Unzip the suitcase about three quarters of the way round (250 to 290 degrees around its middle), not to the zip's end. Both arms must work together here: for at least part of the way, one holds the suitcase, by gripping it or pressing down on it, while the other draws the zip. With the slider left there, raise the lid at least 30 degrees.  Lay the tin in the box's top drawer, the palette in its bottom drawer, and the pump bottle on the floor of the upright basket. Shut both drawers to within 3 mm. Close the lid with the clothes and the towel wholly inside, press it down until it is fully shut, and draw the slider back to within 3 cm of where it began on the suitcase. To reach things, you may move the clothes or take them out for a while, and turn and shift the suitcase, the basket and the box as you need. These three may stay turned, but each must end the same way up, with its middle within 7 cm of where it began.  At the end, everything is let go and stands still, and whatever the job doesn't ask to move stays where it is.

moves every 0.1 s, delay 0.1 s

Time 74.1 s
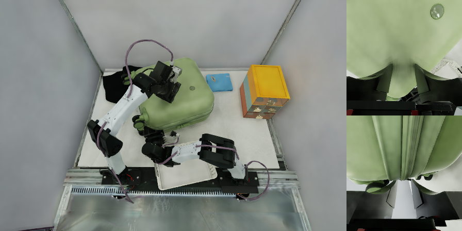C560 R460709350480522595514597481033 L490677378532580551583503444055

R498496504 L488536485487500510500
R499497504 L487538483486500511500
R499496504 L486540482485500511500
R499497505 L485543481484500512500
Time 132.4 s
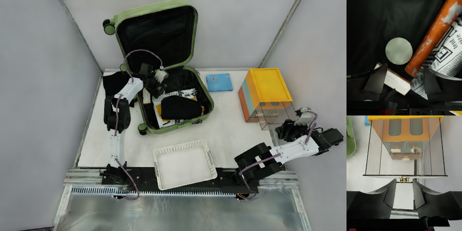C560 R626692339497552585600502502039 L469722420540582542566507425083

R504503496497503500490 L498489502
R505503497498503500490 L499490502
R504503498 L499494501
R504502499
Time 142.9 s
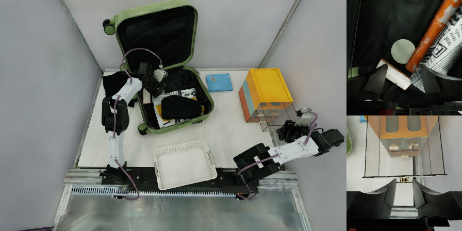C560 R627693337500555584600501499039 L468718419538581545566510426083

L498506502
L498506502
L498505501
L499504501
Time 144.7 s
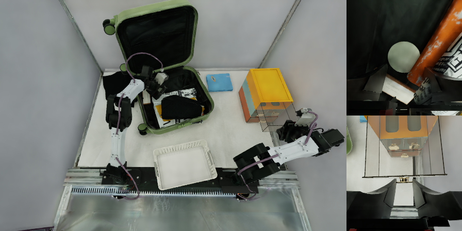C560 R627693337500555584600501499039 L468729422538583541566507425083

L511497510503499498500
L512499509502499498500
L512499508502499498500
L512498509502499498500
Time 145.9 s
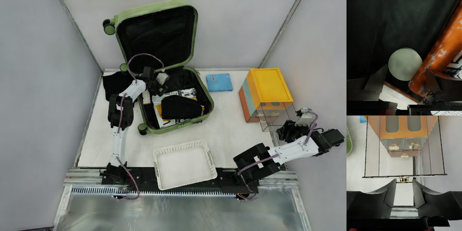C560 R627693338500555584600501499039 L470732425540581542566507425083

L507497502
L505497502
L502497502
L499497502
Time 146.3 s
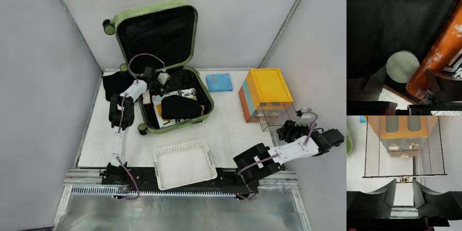C560 R627693338500555584600501499039 L472732425540581542566506425083

L497497502
L497497502
L497497502
L497498501
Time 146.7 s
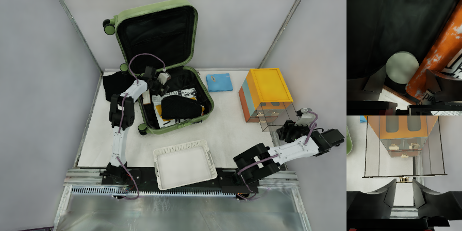C560 R627693338500555584600502499039 L472732425540581543566506426083

L497498501
L497499500
L498499500
hold
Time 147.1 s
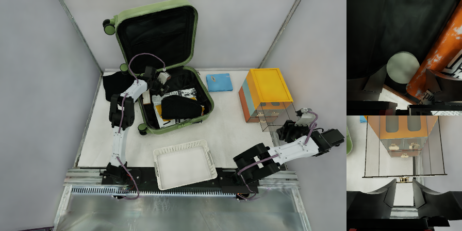C560 R627693338500555584600502499039 L472732425540581543567507426083

L499499499500500501460
L499499499500501501460
L499499499500501500460
L500499499500501500460
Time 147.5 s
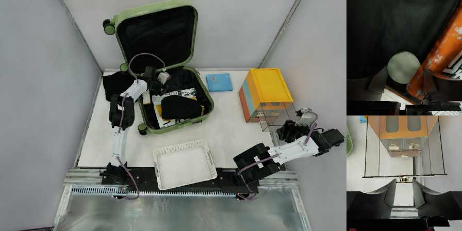C560 R627693338500555584600502499039 L472732426539581543567507426075

L500499499500501500460
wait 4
L500487500
L500474501
L499463500
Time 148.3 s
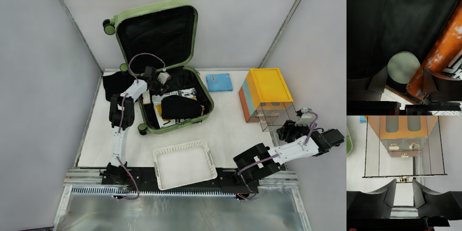C560 R627693338500555584600502499039 L472731425539581543566507426075

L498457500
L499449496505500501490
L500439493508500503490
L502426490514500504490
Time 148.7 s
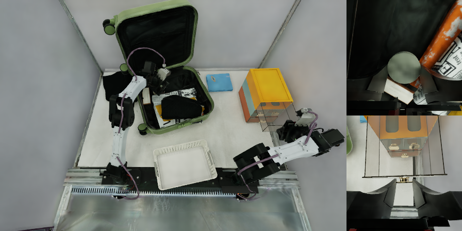C560 R627693338500555584600502499039 L471722425539582543566508425075

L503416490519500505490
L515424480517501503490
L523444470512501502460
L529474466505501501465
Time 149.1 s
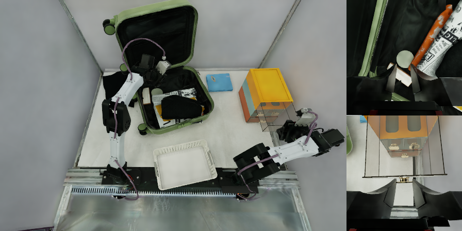C560 R627693338500555584600502499039 L474700421538575554565520427033

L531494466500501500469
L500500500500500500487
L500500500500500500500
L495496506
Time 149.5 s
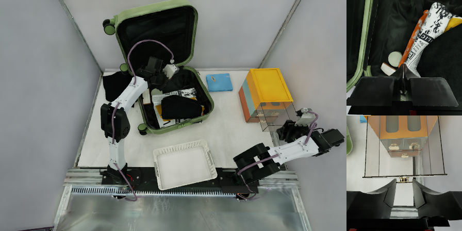C560 R627693338500555584600501499039 L482696413540575553560522423000

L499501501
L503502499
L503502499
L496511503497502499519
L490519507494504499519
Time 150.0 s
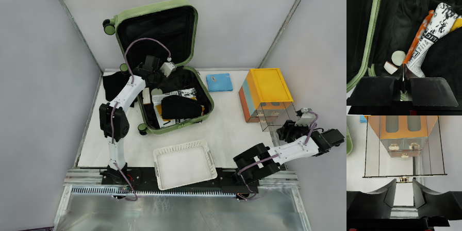C560 R627693338500555584600501499039 L479695414539574554562523425001

L485528507491506498536
L482536506489507498521
L480539505488508498534
L482536504488509497521
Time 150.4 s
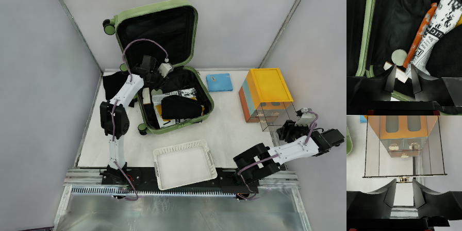C560 R627693338500555584600501499039 L475701416541577548559518421039

L486531508489510496534
L487527510489510496520
L490526510490509497522
L493525507491507497509
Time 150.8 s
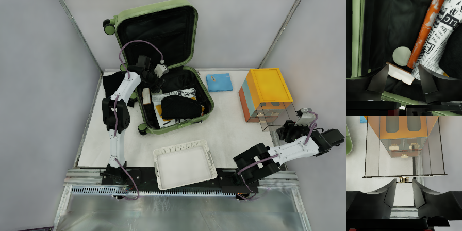C560 R627693338500555584600501499039 L469709421545580539554510416076

L495524503492506497506
L497520499493504498500
L498517497495503498500
L499516495496502498500
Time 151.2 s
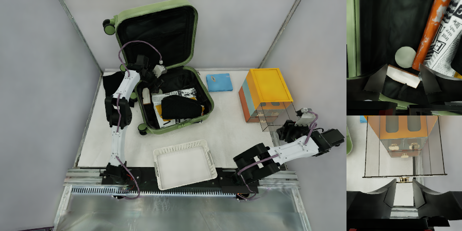C560 R627693338500555584600501499039 L467714424547582533550506414083

L500516495497502497500
L500519494496501498500
L500516497498501497500
L500512499
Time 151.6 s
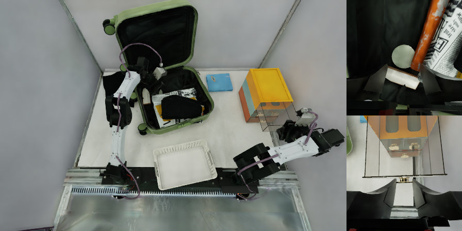C560 R627693338500555584600501499039 L466718422547583530550503413083

L500509500
L500504500
L501497502502501497500
L501496502502501497500
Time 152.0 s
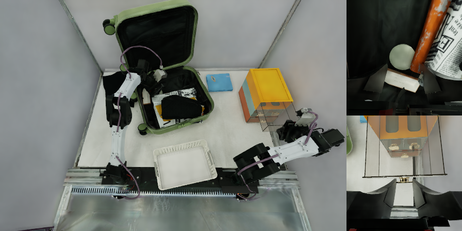C560 R627693338500555584600501499039 L466722422547583529549502413083

L501497501501501497500
L501497500
L501497500
L500497500
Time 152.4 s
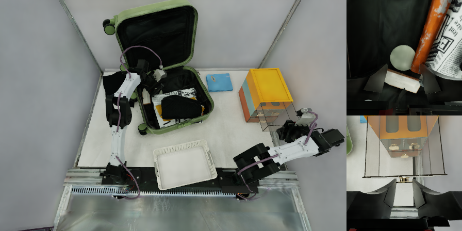C560 R627693338500555584600501499039 L466722422548583529549502413083

L501496500
L501496500
L501496500
L500497500
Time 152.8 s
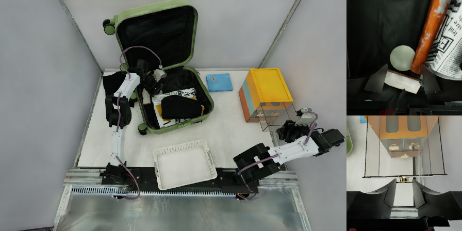C560 R627692338500555584600501499039 L466722422549582529549501413083

L500497500
L500497500
hold
hold
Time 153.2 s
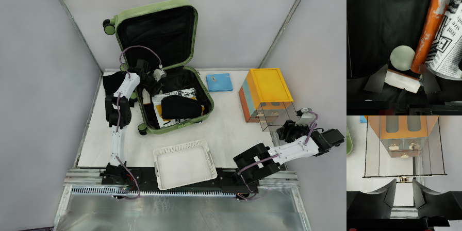C560 R627692338500555584600501499039 L466721422550582529549502413083

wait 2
L502508502
L504516504500499501500
L505521505
L505527505
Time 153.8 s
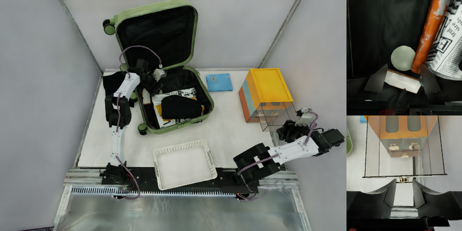C560 R627692338500555584600501499039 L466721423550581530549503413083

L503523505
L504525504
L505527503498498502500
L505530502497498502500
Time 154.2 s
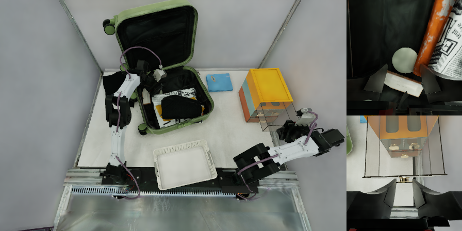C560 R627692338500555584600501499039 L467723424550580532549505413083

L505532501496498502500
L504532501496498502500
L504535501495498502500
L503537499494498502500
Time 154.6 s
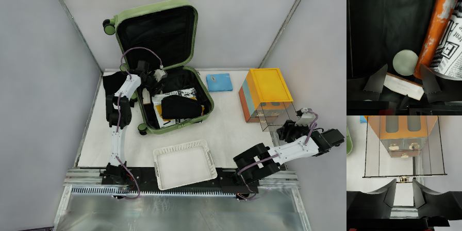C560 R627692338500555584600501499039 L468724425551579534548506413083

L503537498494498502500
L503534498494498502500
L502532498495497502500
L502531498494497502500
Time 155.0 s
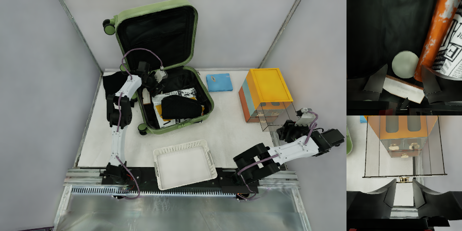C560 R627692338500555584600501499039 L468725425551579533548506413083

L502531498494498502500
L501529498494498503500
L501529498494498503500
L501529498495498503500
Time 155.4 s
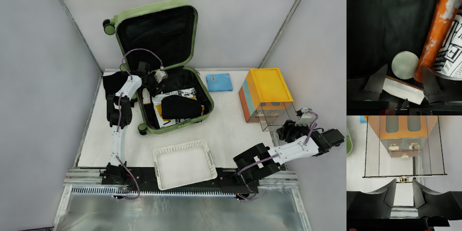C560 R627692338500555584600501499039 L469726426551579534549505413083

L500528497495499503500
L499528496495499504500
L499528496495499504500
L501515495495500504500
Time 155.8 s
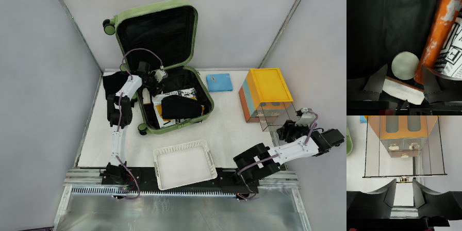C560 R627692338500554584600501499039 L469726426551579534550505414083

L502502495495500504500
L502503495495500504500
L501505494495500503500
L498508494496499503500
L497510496497499502500
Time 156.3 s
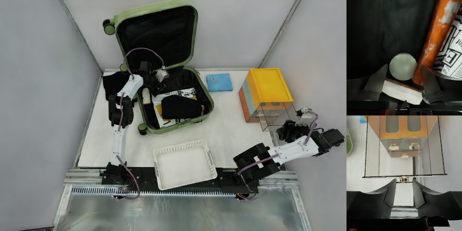C560 R627692338500554584600501499039 L470726426550580532549504413083

L497513497498499502500
L497516497498499502500
L497516497498499502500
L498514498
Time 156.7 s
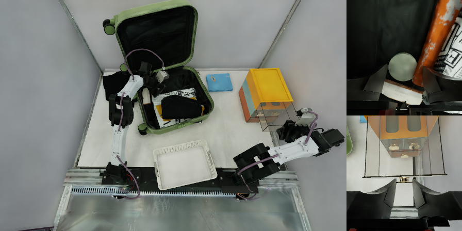C560 R627692338500554584600501499039 L470728425550581531549503413083

L498513500
L498513500
L498513500
L498510500
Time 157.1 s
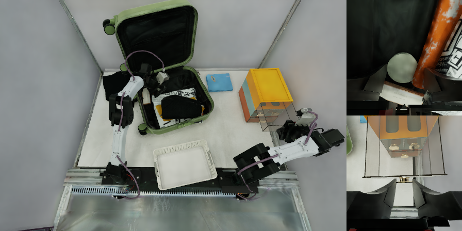C560 R627692338500554584600501499039 L470730425550581531549503413083

L498509500
L498508500
L498508499
L498508499
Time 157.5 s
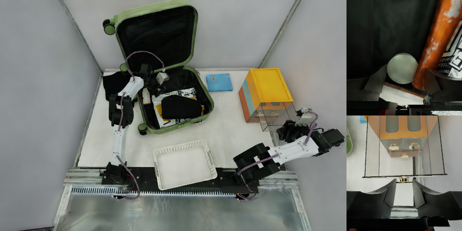C560 R627692338500554584600501499039 L470731425550581531549503413083

L498508499
L498506499
L499505499
L500503499
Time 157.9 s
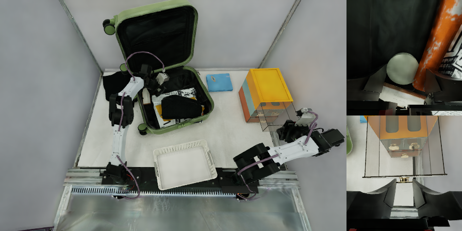C560 R627692338500554584600501499039 L470732425549582531550503413083

hold
hold
L500501500499500500460
L500501500499500500460
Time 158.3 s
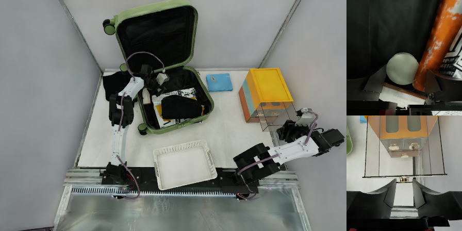C560 R627692338500554584600501499039 L469732425549582531550503413079

L500501499499500500460
L501501499499500500460
L500501499499500500460
hold
